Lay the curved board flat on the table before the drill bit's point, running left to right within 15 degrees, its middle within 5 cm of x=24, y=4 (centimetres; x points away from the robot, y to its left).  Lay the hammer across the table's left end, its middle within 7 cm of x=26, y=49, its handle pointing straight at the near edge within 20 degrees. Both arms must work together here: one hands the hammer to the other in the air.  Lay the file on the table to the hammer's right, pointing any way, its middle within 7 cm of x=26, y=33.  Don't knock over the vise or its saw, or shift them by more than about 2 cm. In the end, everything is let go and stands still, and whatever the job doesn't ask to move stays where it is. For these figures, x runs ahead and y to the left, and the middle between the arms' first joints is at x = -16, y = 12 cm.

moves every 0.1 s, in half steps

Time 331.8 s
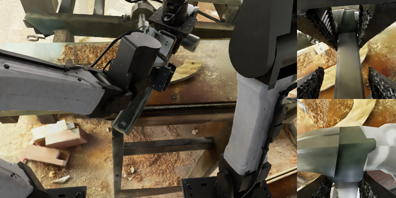C556 R516600360503600502586499450037 L517603351542543580586509450066

R498502504 L508496508
R498502504 L504496506
R498502504 L503496503
R498502504 L501496503
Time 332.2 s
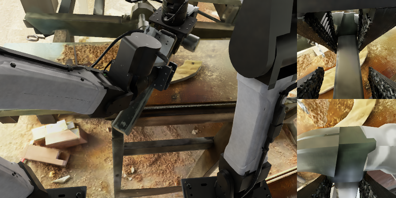C556 R516600360503600502586499450037 L518603352543541580586508450066

R498502504
R498502504
R498502504
R498502504 L500500500500500500460
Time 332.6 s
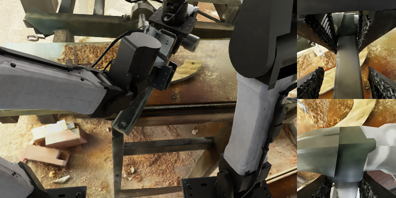C556 R516600360503600502586499450037 L518603352543541580586508450056

R498502504 L500502500500500500460
R498502504 L500502500500500500460
L497500501502498501467
L497500501502498501468
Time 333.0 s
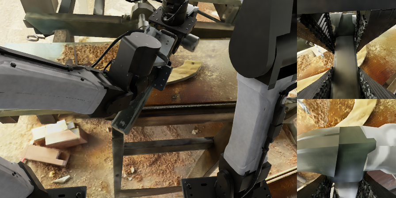C556 R515600360502600502586499449037 L518603351544541580586508449034

L497500501502498501468
R501502503500498500523 L500496500
R502502501500498500523 L500490500
R503480503507498494520 L500480500503500499490
R508470497509500489500 L506438507514500488490
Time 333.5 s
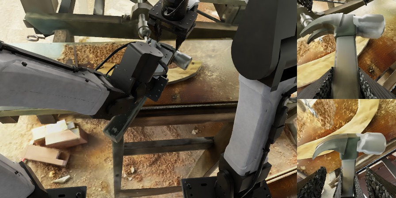C556 R514595362500600509587504450058 L514616347537557573584514447033

R519456497518500479500 L521380522530500471490
R524474490510502481500 L535350536539498460490
R526496485501504483500 L539342542542498457490
R525518487491506485500 L539342542542496457490
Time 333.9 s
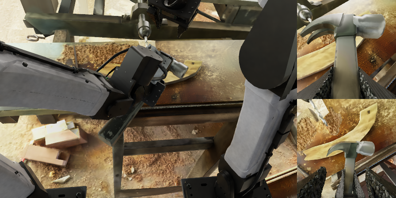C556 R515587363504598521588507453058 L513619346535562570582515445033

R519532486486506487500 L539342542542496457490
R517534485485506489500 L539342542542496457490
R515534485485506489500 L537342542542496457490
R514534487484504491500 L537344542542496457490
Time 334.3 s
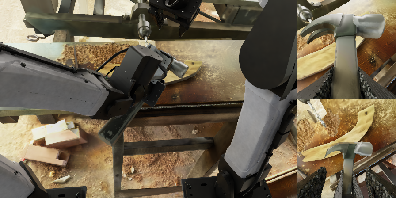C556 R516587362506598520588505452058 L513617346536560571583515446033

R512534488486504492500 L535350541539496458490
R519504497501502487500 L533358540539496460490
R516494498505500487500 L527386533532496466490
R536470507520498483500 L521414526526496474490
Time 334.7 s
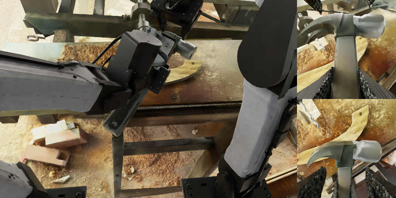C556 R518589362512597519587499451058 L516604349542549577584512447033

R552454511530494480500 L513440521519496480490
R565440515541490480500 L480458522513492484490
R567426526551486482500 L451466529513488484490
R555432534547486487500 L447468528511488485490
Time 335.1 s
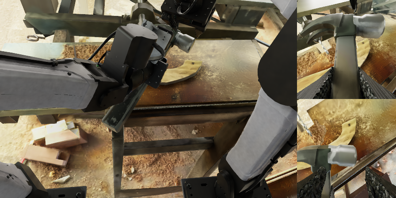C556 R527584360521593530588495453058 L512600352540546580586510451033

R544444540540488489500 L432484523507488488490
R535456541534488491500 L430506512504490491490
R531462535532490492500 L423524507500492494490
R524460530530492495500 L445526501
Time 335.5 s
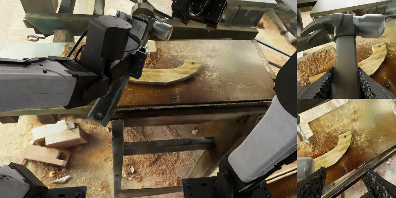C556 R533582362525588540589495456058 L499599356532544584592509461033

R514458528527492498500 L446520503500500496490
R506464526522494500500 L446514505500500494490
R506470522519496501500 L437514506500500494490
R505474519517496501500 L454514502
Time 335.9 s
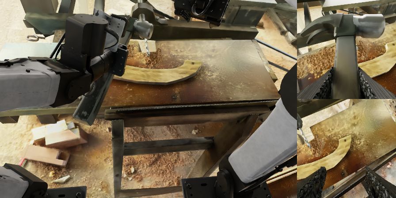C556 R534580363525587543590495457058 L487600359526546585594507467033

R505474519517496501500 L449520502502500496490
R504476517514498502500 L446524503499502497490
R501480513512498503500 L439526505497502497490
R501490509506500500500 L458522502
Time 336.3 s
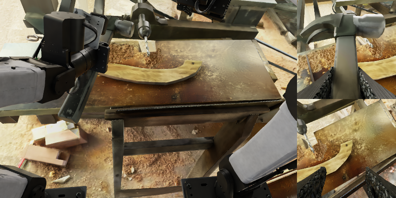C556 R534577365524584549591498458058 L474602362520549585596507474033

R498496506 L456520501502504496490
L454522502502504496490
L446522503500504494490
L462520501502506494490
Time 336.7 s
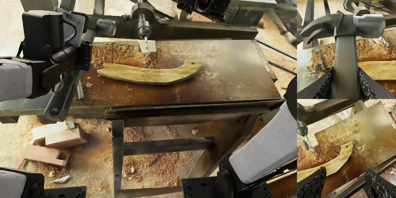C556 R534577366525583550591499458058 L462604364513550585598506481033

L459522504500504496490
L458526506500506496490
L450530509498506495490
L466530509498508495490
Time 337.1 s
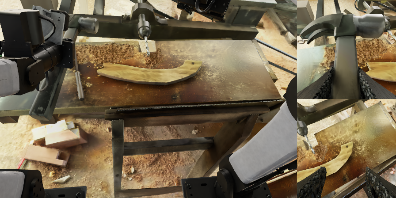C556 R534577366525583550591499458058 L450604365507551586599506488033

L461534514498506495490
L461534520498508495490
L454530526499508493490
L469518528500510494490
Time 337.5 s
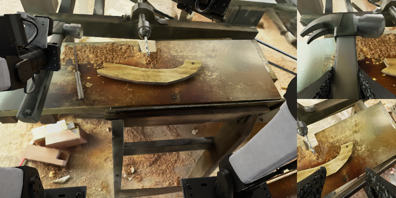C556 R534577366525583550591499458058 L438610366502556583600505494033

L463506532505508493490
L459504535507510494490
L451510538505510493490
L467514532505512493490
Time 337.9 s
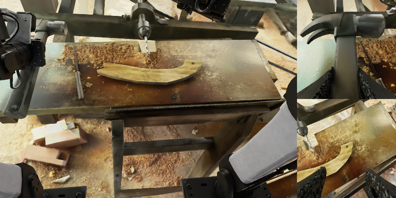C556 R534577366525583550591499458058 L427610369497557582600505501033

L463518530503510493490
L462520529503510493490
L453522534501510492490
L470520531504512491490
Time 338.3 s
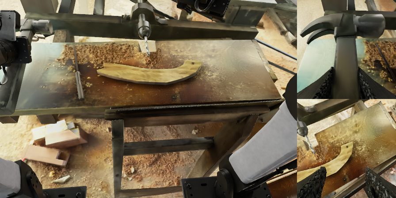C556 R534577366525583550591499458058 L415611371492558581600505506033

L467530527502510490490
L467542527502510490490
L458552532500510489490
L476544527502512490490
